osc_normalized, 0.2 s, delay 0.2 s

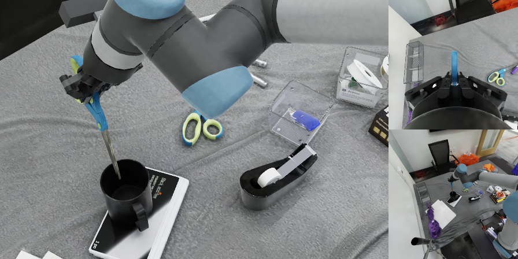R 694 241 247, 45 13 -88, -11 -97 -20, 12. Camera 190 494 862, 44 -42 -80, -69 -73 0

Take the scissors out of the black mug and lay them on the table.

[0.000, 0.000, 0.000, 0.000, 0.000, 0.000, 0.99]
